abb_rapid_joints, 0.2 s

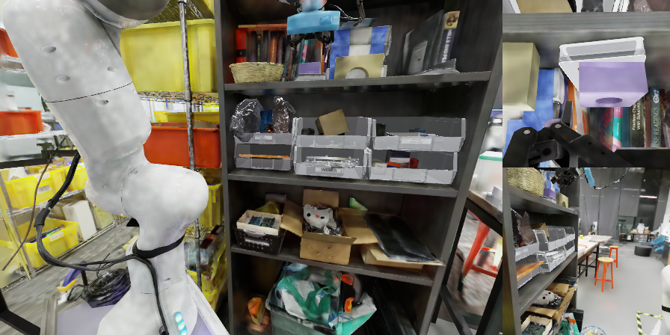R joints 29 -21 -27 -101 20 126 -37, 597 41 854, 65 40 -64, -51 86 1, 88. Camera -95 -414 672, 64 71 -28, 74 -67 -1
MoveAbsJ [28.6,-20.8,-26.7,-100.5,19.8,126.1,-36.6], vmax, fine, tool0;
g_MoveTo 87.8;

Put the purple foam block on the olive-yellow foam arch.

MoveAbsJ [29.3,-18.3,-26.5,-102.3,22.0,131.4,-38.2], vmax, fine, tool0;
g_MoveTo 87.3;
